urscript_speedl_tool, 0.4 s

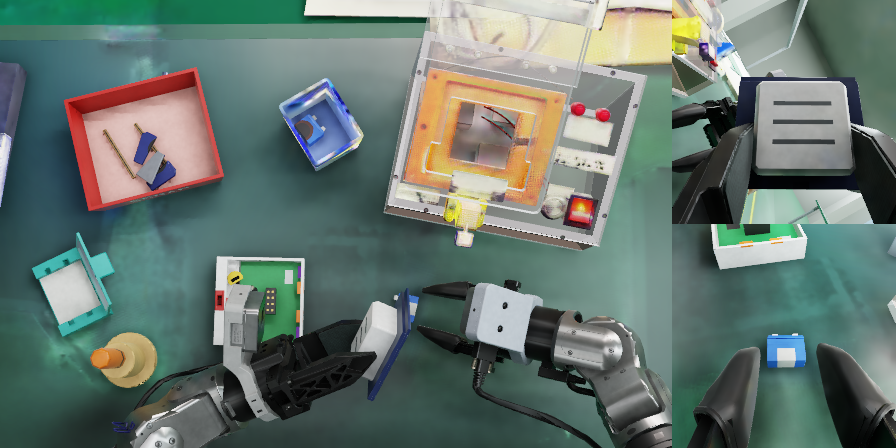R 101 822 40, -86 47 21, 23 0 97, 33. L 34 723 7, 89 -27 36, -8 -88 -47, 50. Camera 859, 1 99 15, 100 -1 0

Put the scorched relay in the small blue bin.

speedl(in_tool([-0.041, 0.000, 0.037, 0.00, 0.00, 0.00]), a=5) # right
rq_move(155) # right
speedl(in_tool([0.000, 0.000, 0.000, 0.00, 0.00, 0.00]), a=5) # left
rq_move(228) # left
